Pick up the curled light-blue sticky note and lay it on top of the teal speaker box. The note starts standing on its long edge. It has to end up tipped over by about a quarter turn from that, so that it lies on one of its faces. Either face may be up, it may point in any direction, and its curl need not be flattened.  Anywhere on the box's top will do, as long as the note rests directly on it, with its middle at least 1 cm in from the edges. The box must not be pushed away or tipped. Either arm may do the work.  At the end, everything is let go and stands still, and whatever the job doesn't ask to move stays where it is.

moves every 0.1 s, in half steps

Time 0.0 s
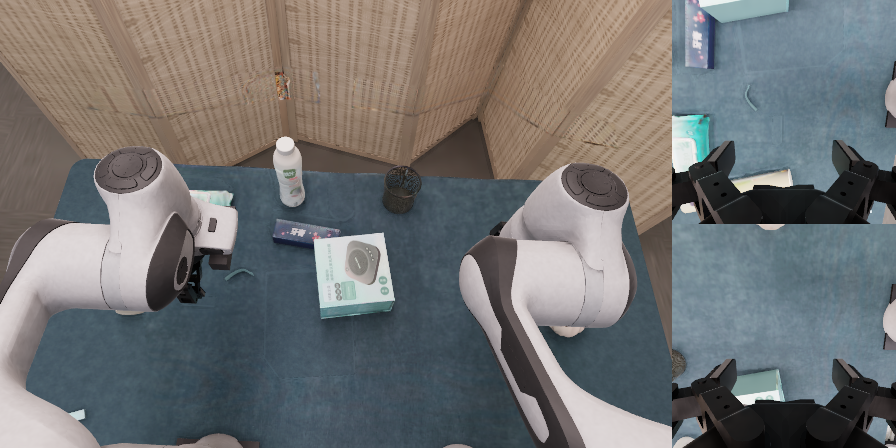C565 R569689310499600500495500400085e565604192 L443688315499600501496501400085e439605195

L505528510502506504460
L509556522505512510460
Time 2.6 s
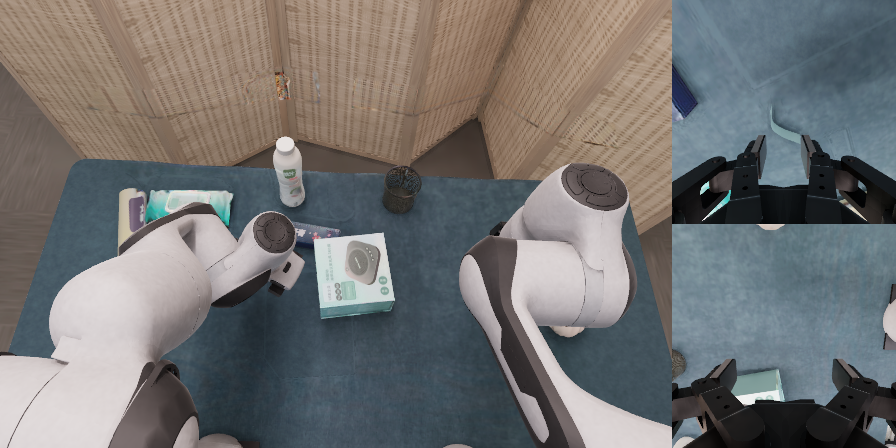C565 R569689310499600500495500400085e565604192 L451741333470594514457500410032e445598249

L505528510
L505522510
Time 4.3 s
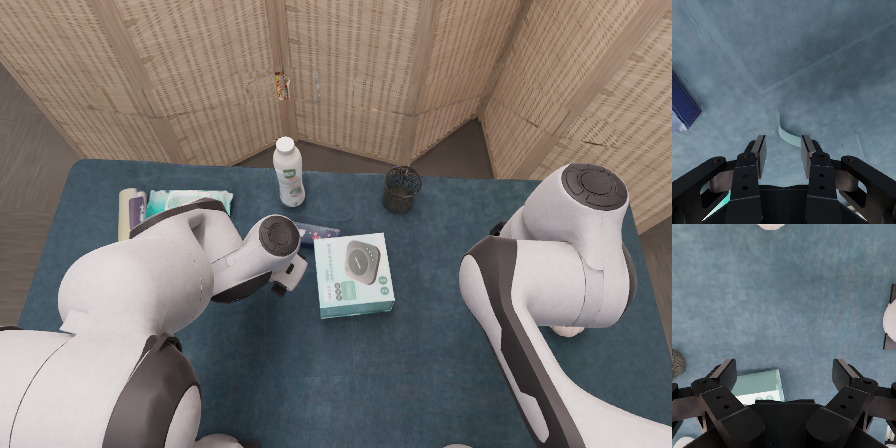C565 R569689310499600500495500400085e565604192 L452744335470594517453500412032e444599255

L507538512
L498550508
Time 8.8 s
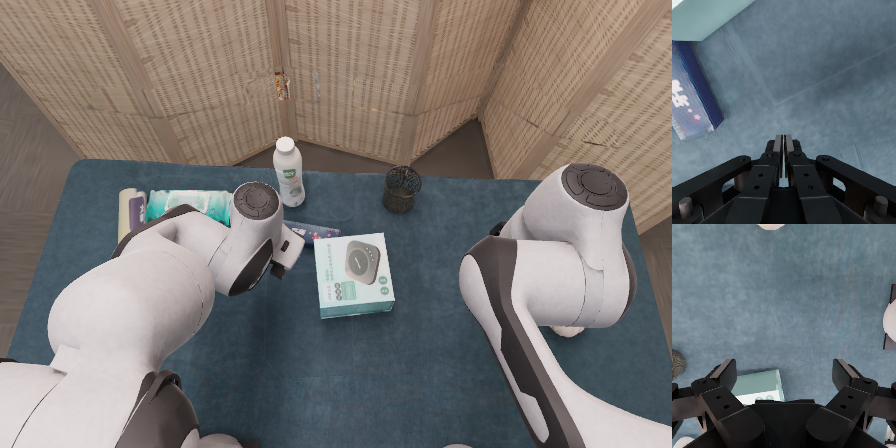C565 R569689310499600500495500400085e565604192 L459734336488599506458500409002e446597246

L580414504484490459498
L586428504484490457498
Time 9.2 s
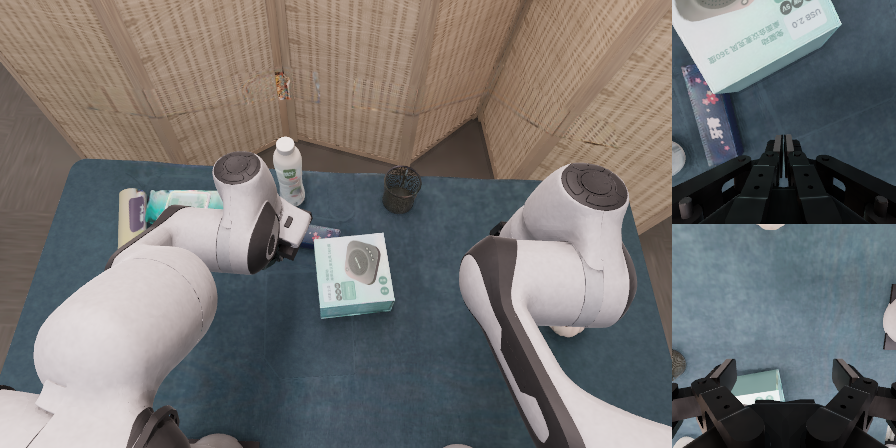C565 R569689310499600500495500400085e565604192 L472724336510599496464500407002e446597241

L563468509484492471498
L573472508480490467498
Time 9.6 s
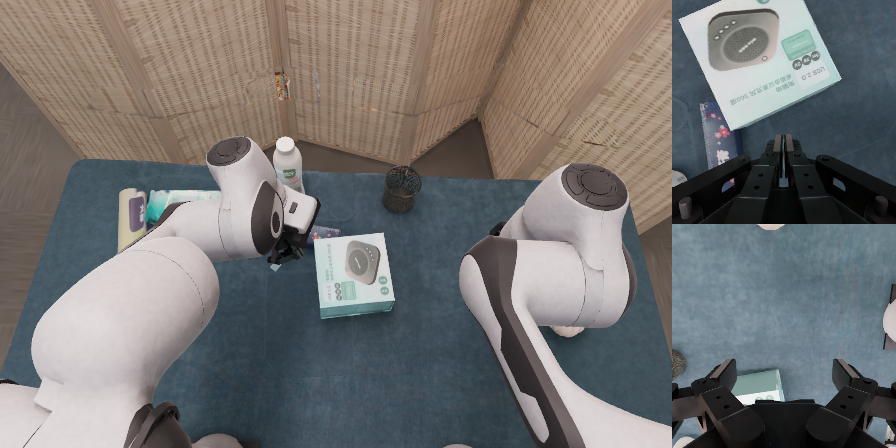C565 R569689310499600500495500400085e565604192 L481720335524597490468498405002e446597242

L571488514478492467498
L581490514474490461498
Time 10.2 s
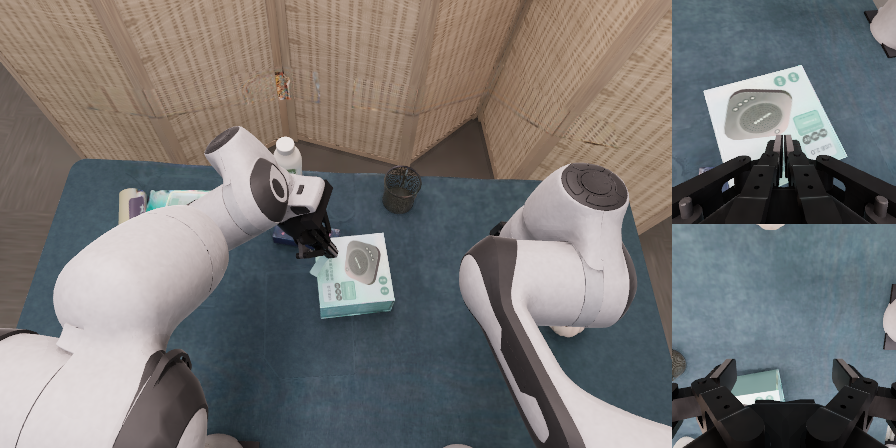C565 R569689310499600500495500400085e565604192 L501717334555580474474487404002e446599254

L557514521468490460498
L547520520468490460498
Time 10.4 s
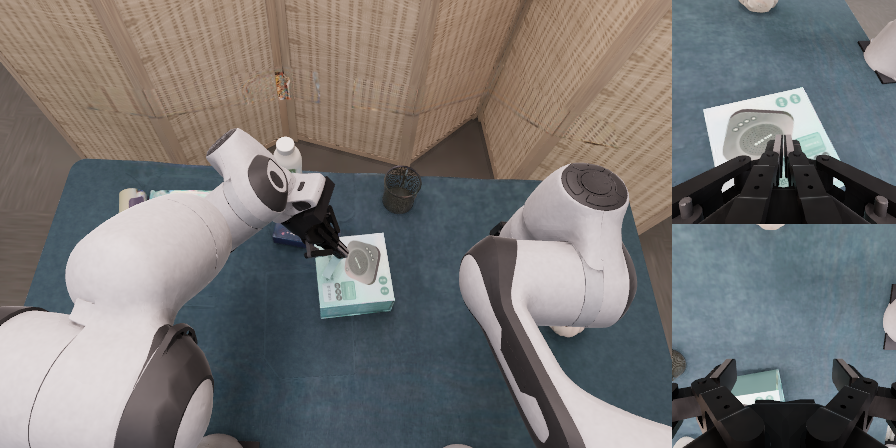C565 R569689310499600500495500400085e565604192 L505717334562573471475483405002e447600258

L539526520468492460498
L527528521468492462498
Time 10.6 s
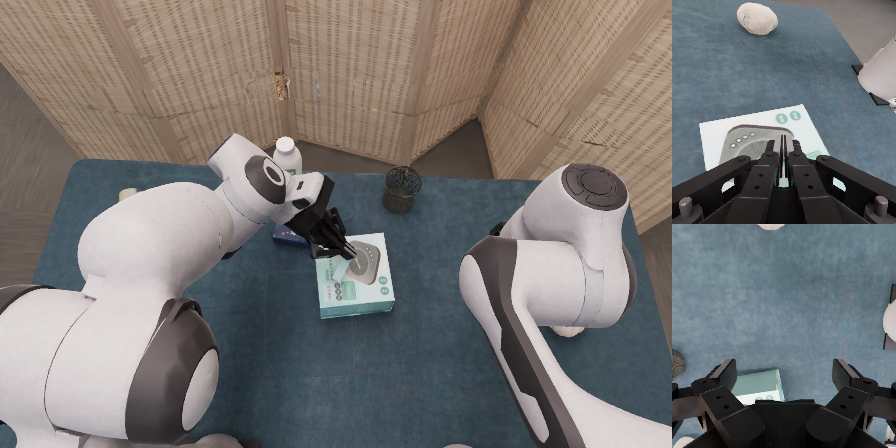C565 R569689310499600500495500400085e565604192 L509718334570564467475478406002e447603264

L519530521470492465498
L509530522474494469498
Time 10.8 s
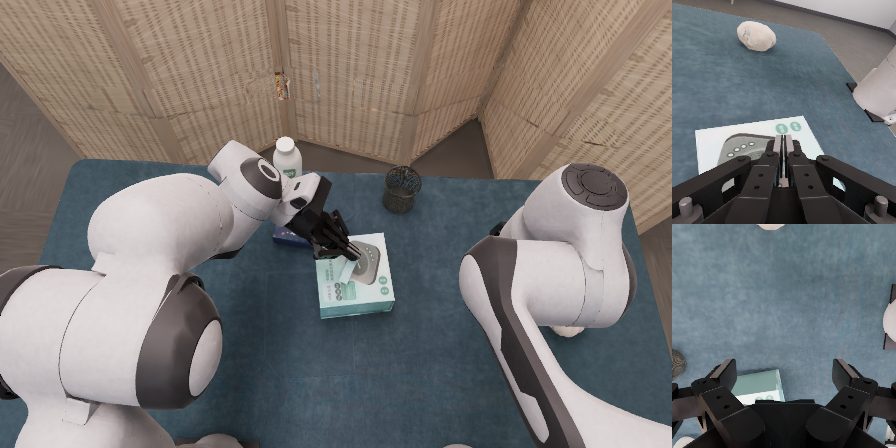C565 R569689310499600500495500400085e565604192 L511720334576554463475473407002e446606270

L505528520477496473498
L501528518485498481498
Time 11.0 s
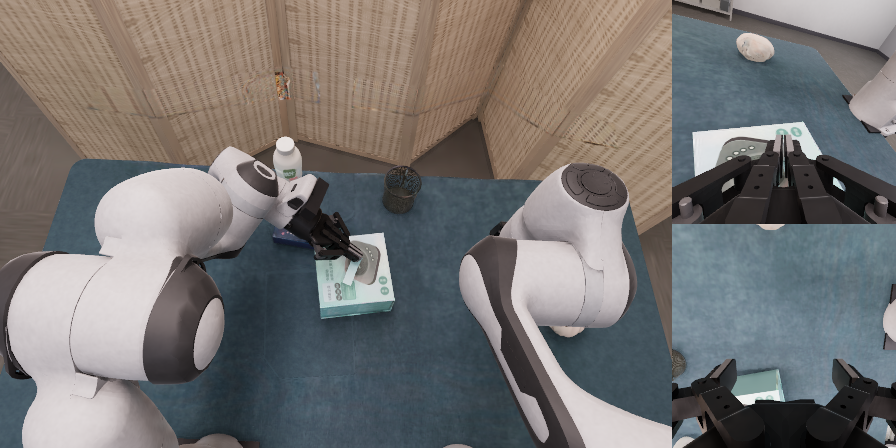C565 R569689310499600500495500400085e565604192 L513722335581544461473468409002e445609276

L497526518492498490498
L497526516496498494498
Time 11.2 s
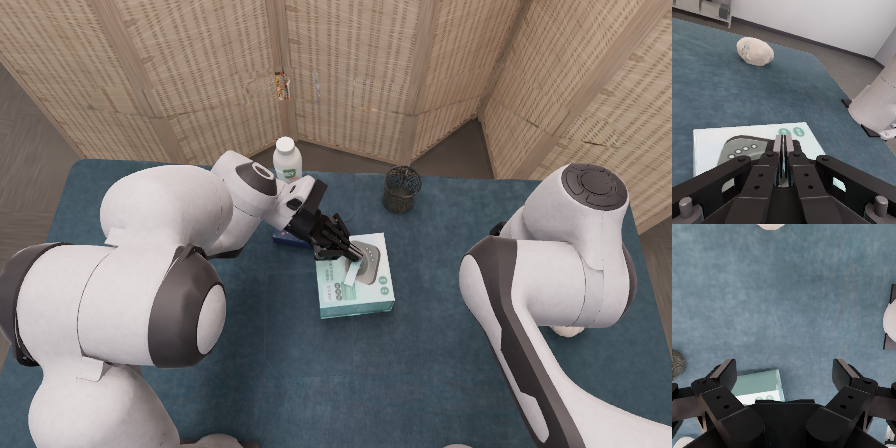C565 R569689310499600500495500400085e565604192 L513724335582542460473467410002e445611279

L495522512
L495522510
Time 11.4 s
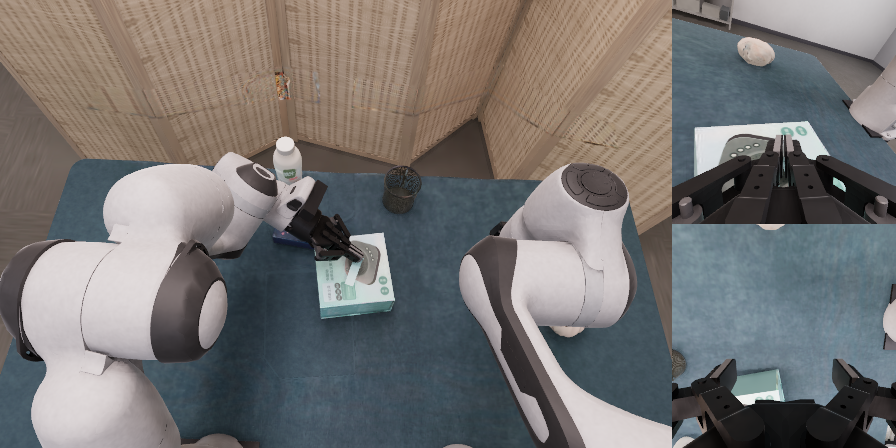C565 R569689310499600500495500400085e565604192 L513726336582541460473467410002e445612280

L493516510
L493512510
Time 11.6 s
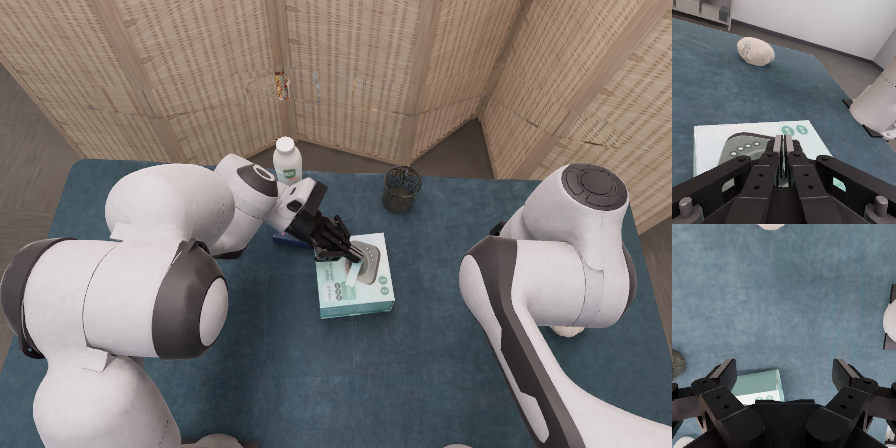C565 R569689310499600500495500400085e565604192 L513726336582540460473467410002e445612281

L493510510
L493508510
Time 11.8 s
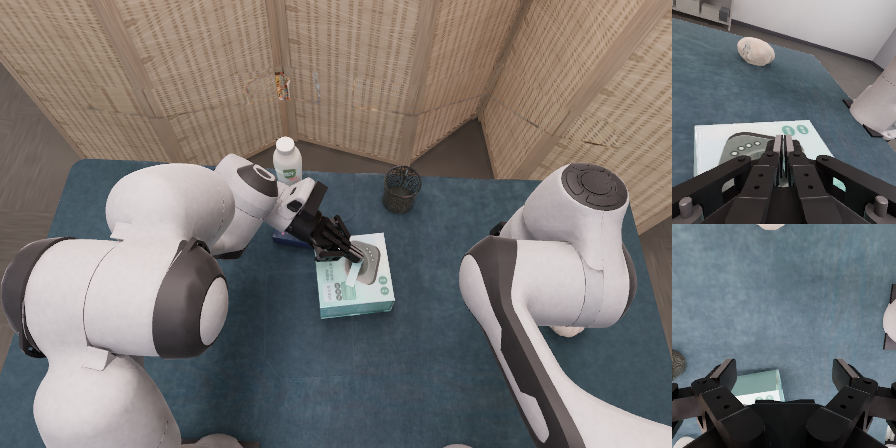C565 R569689310499600500495500400085e565604192 L513726336582540460472467410002e445612281

L493508510
L492508508
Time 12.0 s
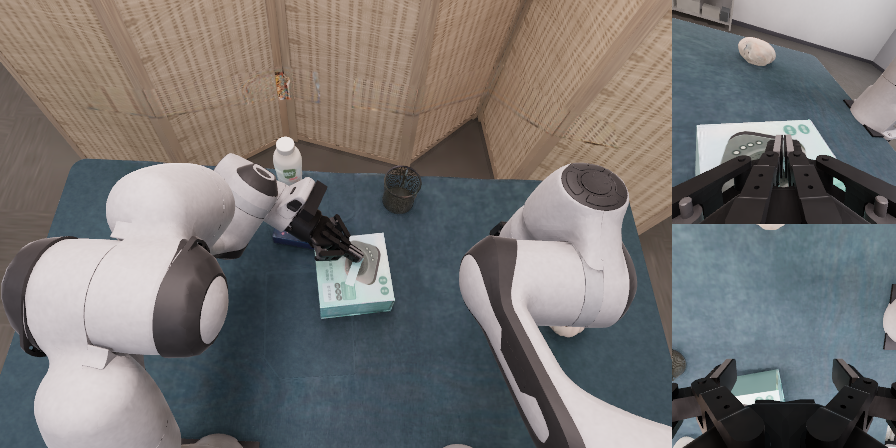C565 R569689310499600500495500400085e565604192 L513727336583540460473467410002e445613282

L492506506
L494504502
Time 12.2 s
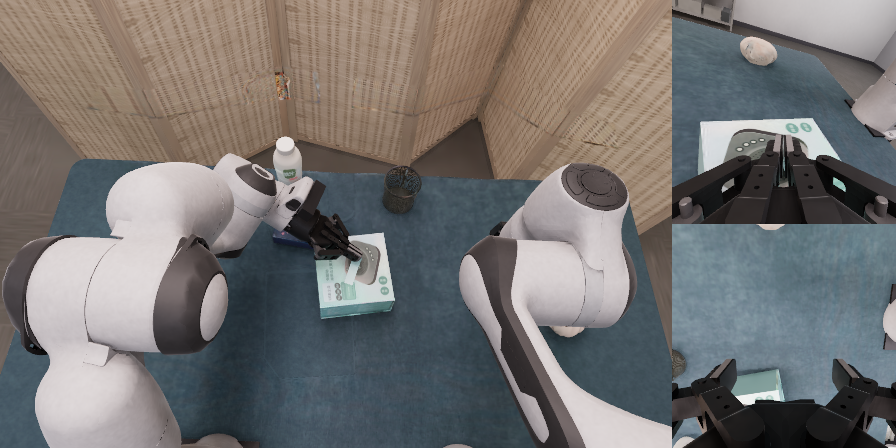C565 R569689310499600500495500400085e565604192 L513727337583540461473467410002e444613282

hold
hold
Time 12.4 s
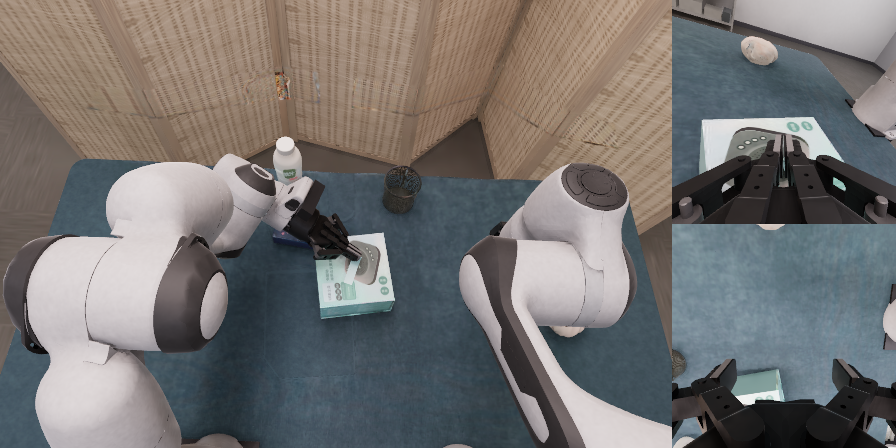C565 R569689310499600500495500400085e565604192 L512728337583540461473467410002e444613283

hold
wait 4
L500498498500502502520
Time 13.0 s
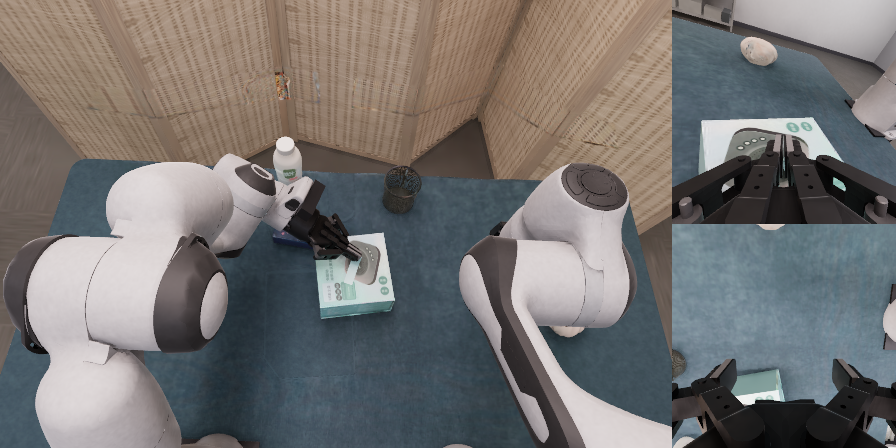C565 R569689310499600500495500400085e565604192 L512727337583540461473467410003e444613283

L500498498500502502520
L500498498500502502518
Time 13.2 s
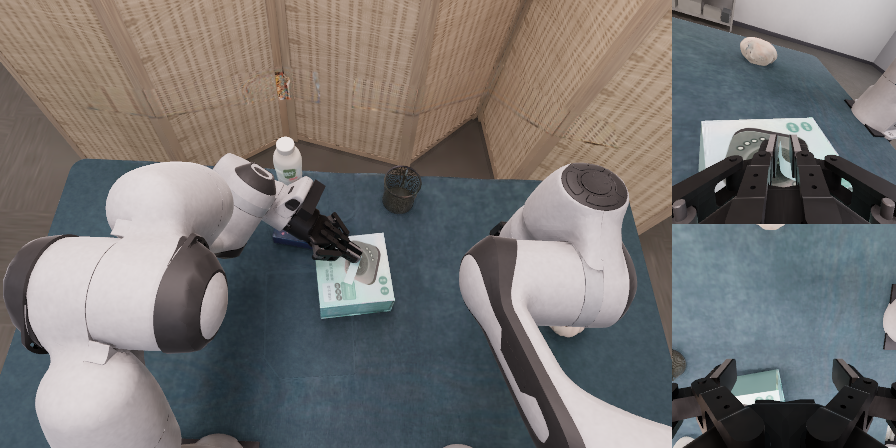C565 R569689310499600500495500400085e565604192 L512727337583540461473467410016e444613283

L500498498498502502510
L490482503
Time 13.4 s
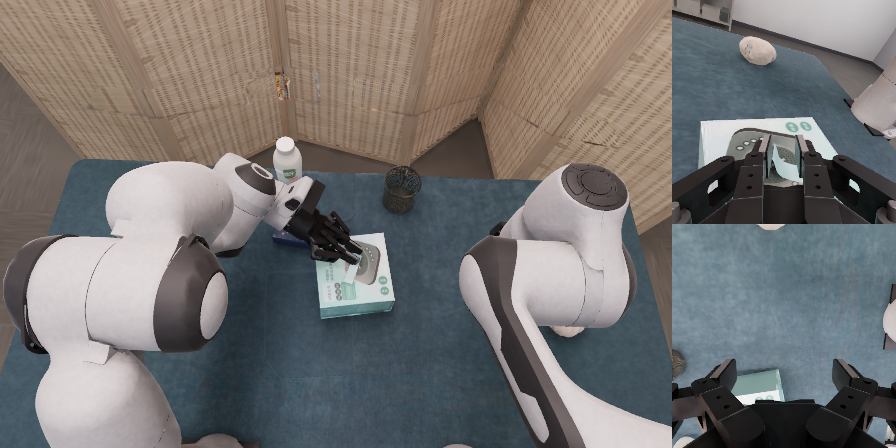C565 R569689310499600500495500400085e565604192 L512727337583540460473467410022e444613283

L482466507
L471438514
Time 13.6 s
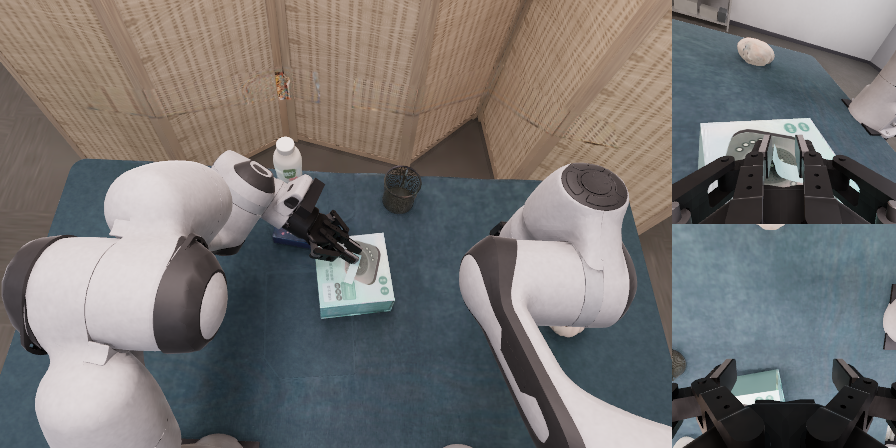C565 R569689310499600500495500400085e565604192 L512726337582540459471467410022e444613282

L461414518
L461400516
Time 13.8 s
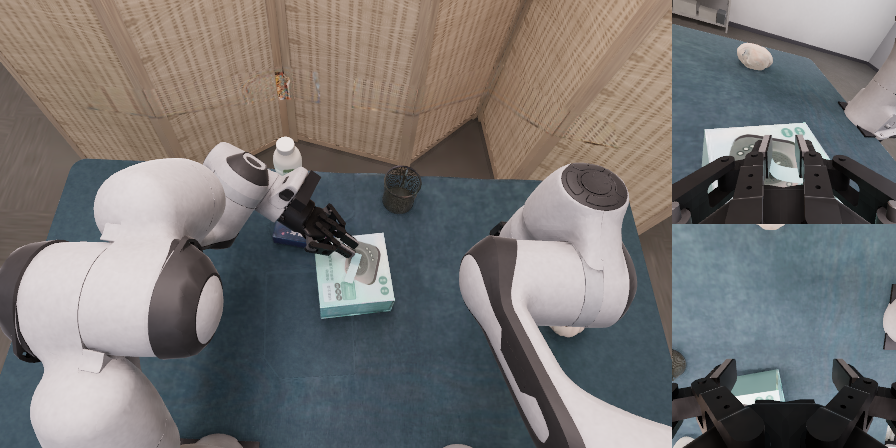C565 R569689310499600500495500400085e565604192 L509720339582539459471467410022e443611280

L467394514
L478424505
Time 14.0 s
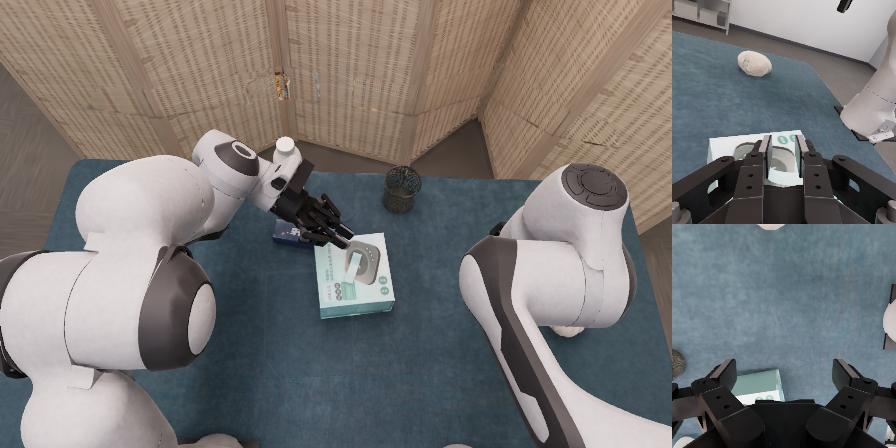C565 R569689310499600500495500400085e565604192 L506712341582539459471467410022e442609276

L490458499
L496484494
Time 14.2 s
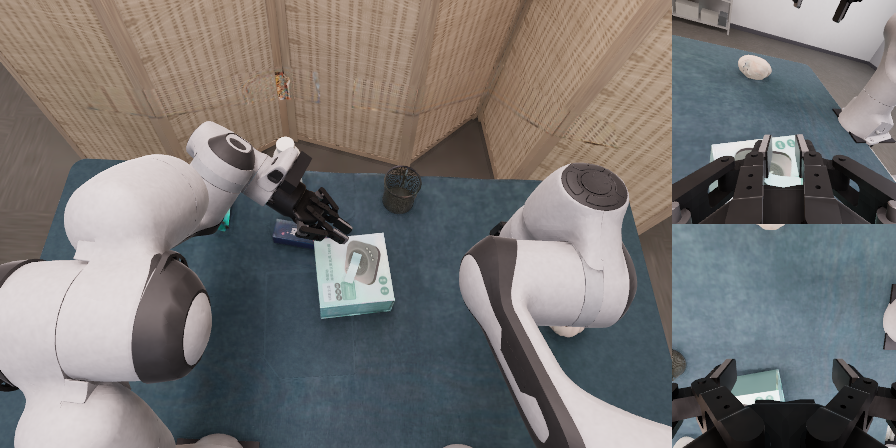C565 R569689310499600500495500400085e565604192 L506708341582540460471468410022e442608274

L498500494
L500502492
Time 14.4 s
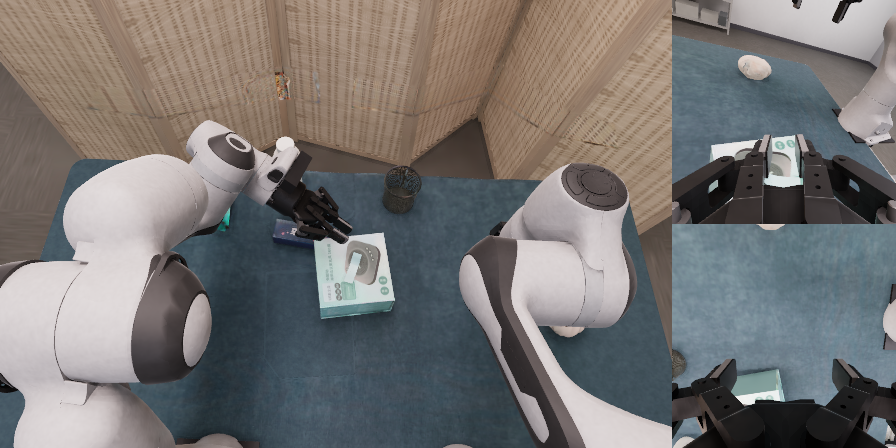C565 R569689310499600500495500400085e565604192 L506708341582540459471467410022e442607274

L500502494
L500502494
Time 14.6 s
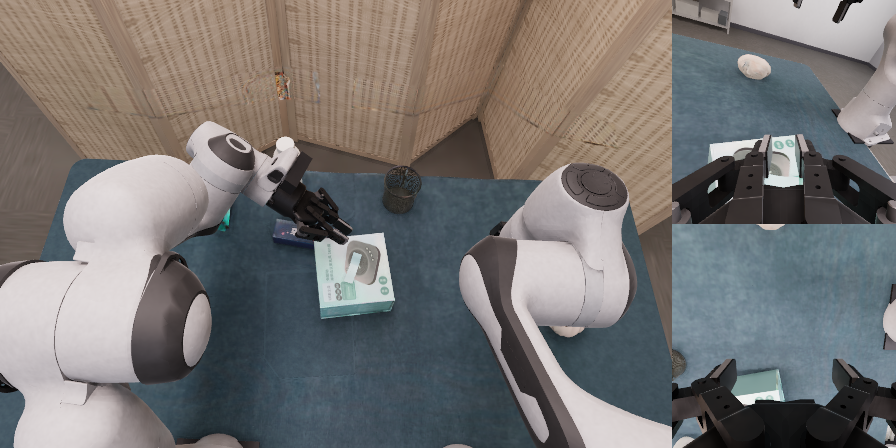C565 R569689310499600500495500400085e565604192 L506708341582540459472466410022e442607274

L500500496
hold
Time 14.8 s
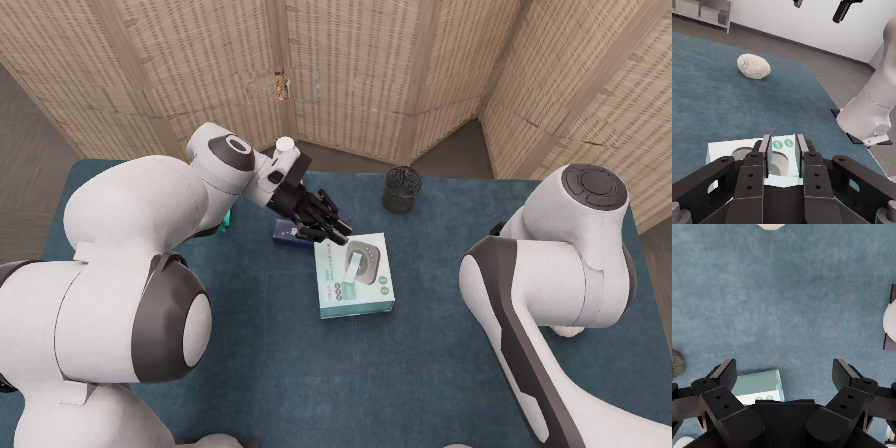C565 R569689310499600500495500400085e565604192 L506709340582540459472466410022e442607274

hold
hold
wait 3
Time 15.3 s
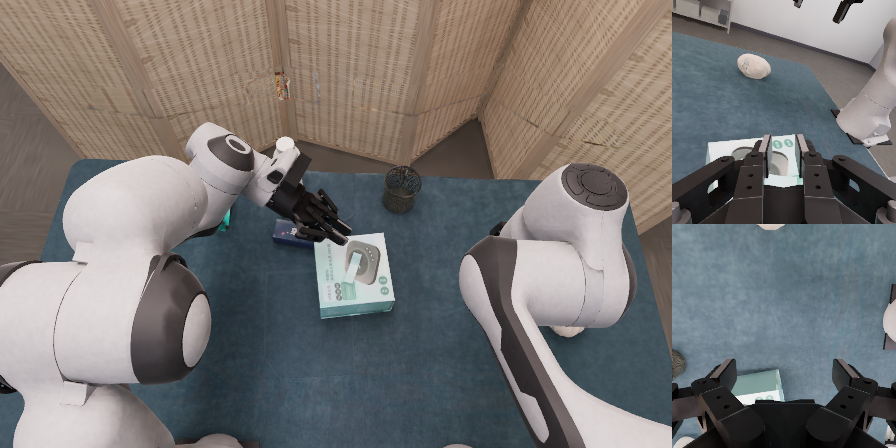C565 R569689310499600500495500400085e565604192 L505708340582540459472466410022e442607274

hold
hold
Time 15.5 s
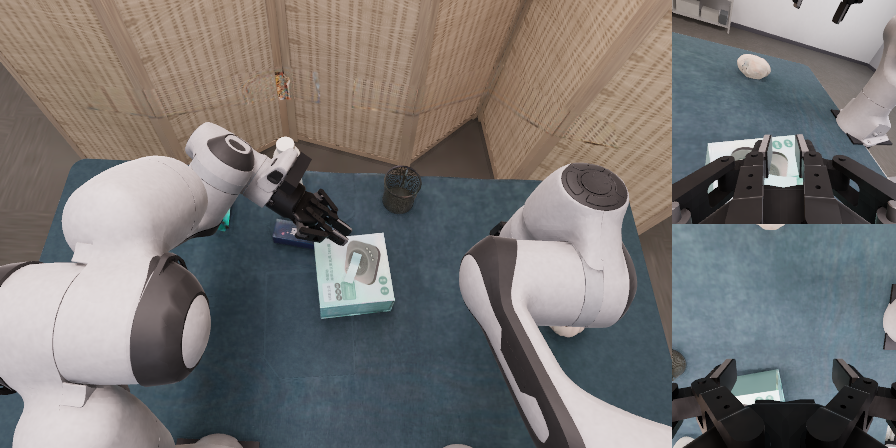C565 R569689310499600500495500400085e565604192 L506708340582540459472466410022e442607273

hold
hold
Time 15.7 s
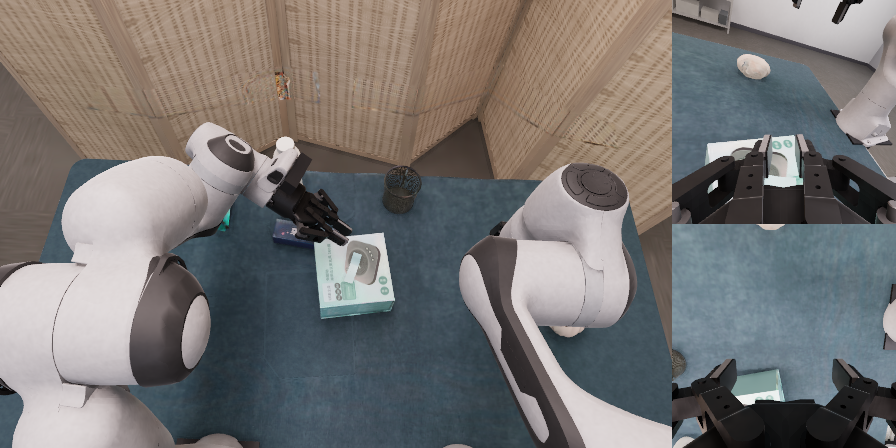C565 R569689310499600500495500400085e565604192 L506708340582540459472466410022e442607273

hold
hold
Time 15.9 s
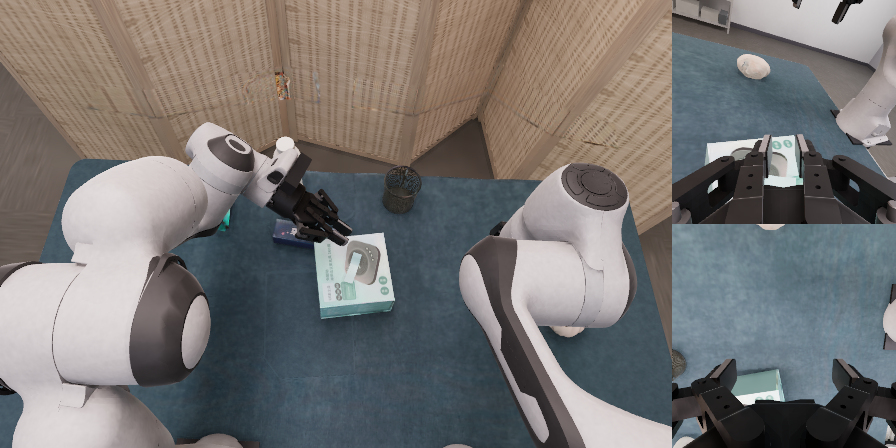C565 R569689310499600500495500400085e565604192 L506708340582540459472466410022e442607273

hold
hold
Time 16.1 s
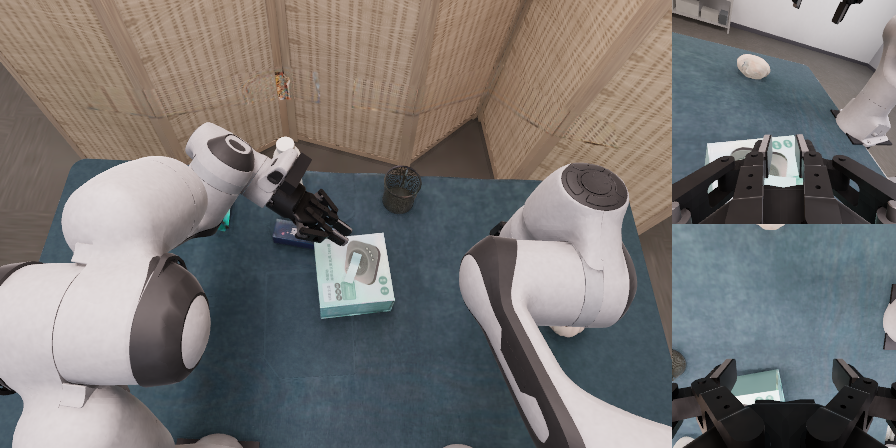C565 R569689310499600500495500400085e565604192 L506708340582540459472466410022e442607273

done
